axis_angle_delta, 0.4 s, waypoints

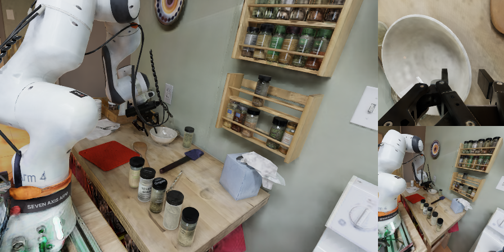R 532 285 42, 36 -28 -89, -70 55 -45, 44. Camera -99 -521 510, 70 62 -36, 70 -69 17

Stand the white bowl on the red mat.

position: -0.1 -0.2 0.2; rotation: -0.92 0.25 -0.30 0.4; gripper: 4.5
